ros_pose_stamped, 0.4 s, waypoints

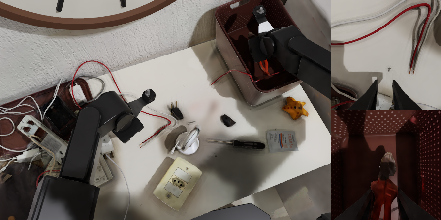R 693 -231 64, 47 -2 -88, 15 -98 11, 37. L 526 185 43, 6 -7 -100, -86 -50 -2, 23. Base. Camera 237 136 834, 38 -7 -92, -19 -98 0
right_pose: {position: {x: 0.6933, y: -0.2315, z: 0.0640}, orientation: {x: 0.967, y: 0.087, z: 0.238, w: 0.033}}
right_gripper: {position: 0.0373}
left_pose: {position: {x: 0.5262, y: 0.1852, z: 0.0426}, orientation: {x: 0.865, y: -0.499, z: 0.046, w: 0.016}}
left_gripper: {position: 0.0228}
base: {forward: 0.0000, left: 0.0000, turn_left: 0.000}

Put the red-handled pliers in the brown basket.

right_pose: {position: {x: 0.6929, y: -0.2357, z: 0.0497}, orientation: {x: 0.968, y: 0.090, z: 0.232, w: 0.036}}
right_gripper: {position: 0.0000}
left_pose: {position: {x: 0.5241, y: 0.1756, z: 0.0361}, orientation: {x: 0.860, y: -0.510, z: 0.031, w: 0.014}}
left_gripper: {position: 0.0244}
